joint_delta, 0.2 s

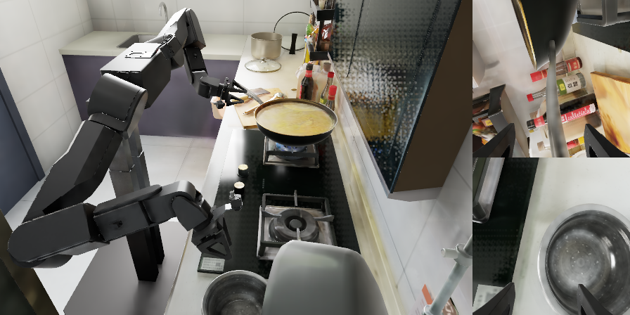R joints 23 51 -19 -128 -39 -7 71, 300 -409 126, 60 -13 -79, 13 -96 25, 49. L joints 22 -95 -85 132 -44 26 -58, 278 366 178, 97 5 -24, -24 24 -94, 53. Camera 370 -918 741, -8 82 -56, 100 9 0

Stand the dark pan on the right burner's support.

R500500500500500500500501 L501502502498503499500501
